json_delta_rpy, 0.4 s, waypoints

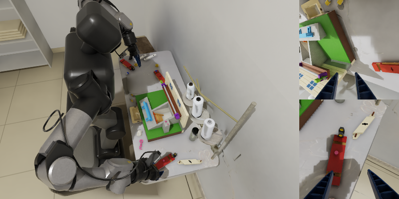R 220 -424 117, 62 19 -76, 45 -88 14, 57. L 268 287 191, 18 -60 -78, 30 79 -54, 26. Camera 115 -677 1085, 14 58 -80, 97 -23 0

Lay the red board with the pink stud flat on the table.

{"right": {"position": {"x": -4.0, "y": 31.8, "z": -79.9}, "rotation": {"roll": 9.5, "pitch": -0.8, "yaw": -8.3}, "grip": 0.58}, "left": {"position": {"x": 0.0, "y": -0.2, "z": 0.2}, "rotation": {"roll": -0.1, "pitch": 0.0, "yaw": 0.0}}}
